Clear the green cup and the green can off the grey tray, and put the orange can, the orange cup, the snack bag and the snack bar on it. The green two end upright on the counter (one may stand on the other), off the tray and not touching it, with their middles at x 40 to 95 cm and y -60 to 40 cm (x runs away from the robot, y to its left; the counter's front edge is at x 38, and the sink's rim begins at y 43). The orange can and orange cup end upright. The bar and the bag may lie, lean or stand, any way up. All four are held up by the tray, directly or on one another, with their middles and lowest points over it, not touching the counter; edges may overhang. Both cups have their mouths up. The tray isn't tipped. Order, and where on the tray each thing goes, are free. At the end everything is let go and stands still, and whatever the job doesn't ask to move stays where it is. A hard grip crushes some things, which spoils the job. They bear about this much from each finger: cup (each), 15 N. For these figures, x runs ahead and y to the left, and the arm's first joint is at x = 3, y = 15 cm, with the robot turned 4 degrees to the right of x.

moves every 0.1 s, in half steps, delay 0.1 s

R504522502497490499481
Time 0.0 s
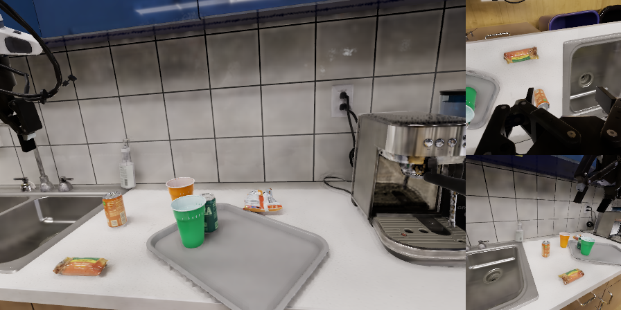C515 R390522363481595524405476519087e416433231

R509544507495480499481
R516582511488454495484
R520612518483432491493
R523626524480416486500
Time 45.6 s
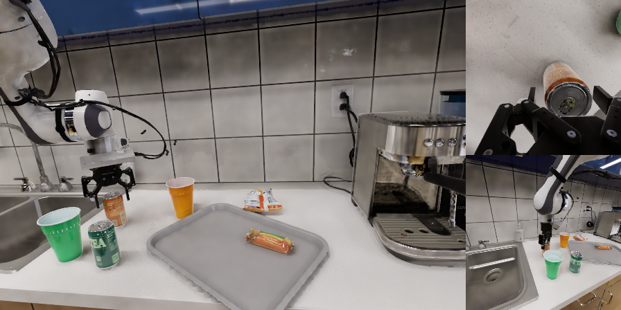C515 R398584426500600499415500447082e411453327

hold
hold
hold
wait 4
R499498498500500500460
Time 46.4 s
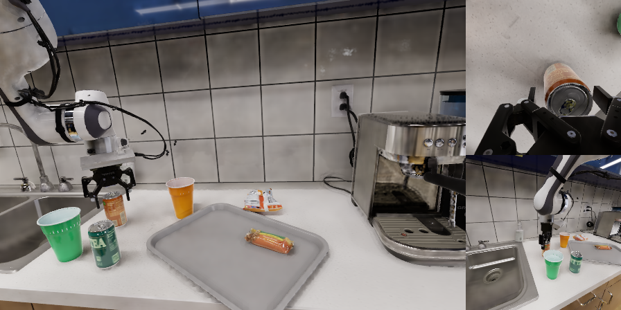C515 R398584425500600499415500447082e411453327

R499498498500500500460
R499498498500500500460
R499498498500500500460
R500498500500500500460
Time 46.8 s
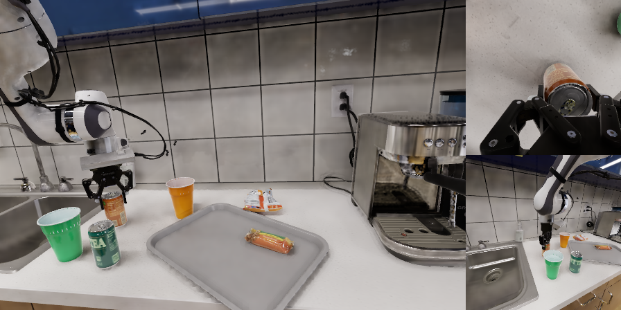C515 R398584425500600499415500447059e411453327

R500498500500500500460
R502498499500500500460
R502498499500500500460
hold
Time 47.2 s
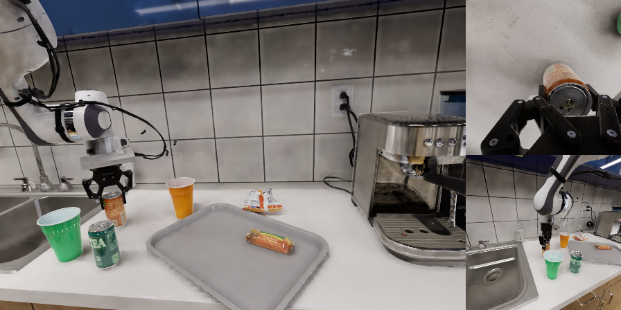C515 R398584425500600499415500447059e411452326

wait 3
R502476499
R503452498
R536428482
R569408464
R616414437
R649428418
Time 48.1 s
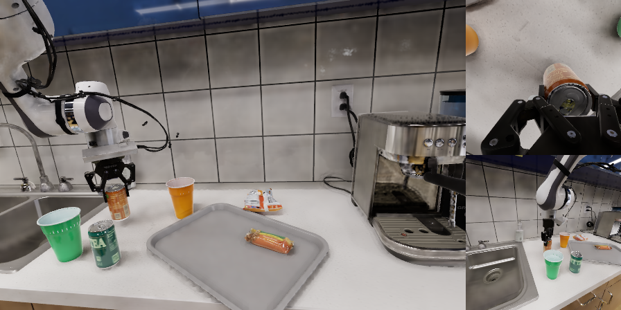C515 R403577425501600502415502447059e413449323

R665452406
R666468400496500505490
R659484403497500506490
R652492411500500507490
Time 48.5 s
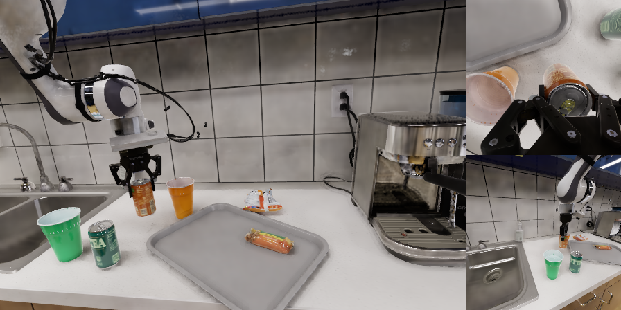C515 R434570411503600499415501447059e421440313

R638506424503500505490
R630518433503500505490
R595540452505500504490
R566556471505500504490
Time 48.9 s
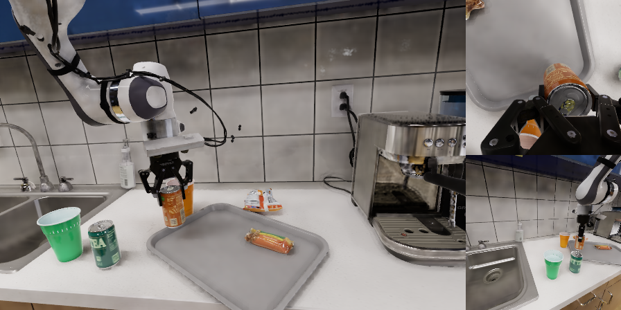C515 R454573399502600498415501447059e426438309

R528554493505498504490
R505550509503498505490
R495536519
R494524525503500505490
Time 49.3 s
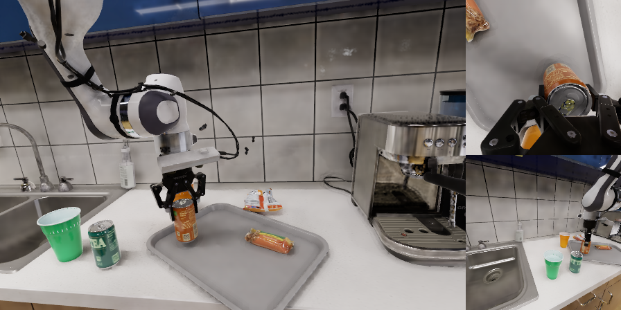C515 R461581394502600498416501447059e429439310

R495512526505500504490
R495506526505502504490
R495502526505502504490
R494502525
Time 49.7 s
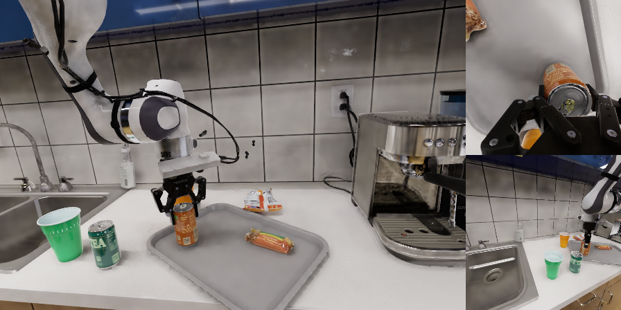C515 R461582394502600498416501447059e430440311

R494502525
R494502525
R496502521
R500502516
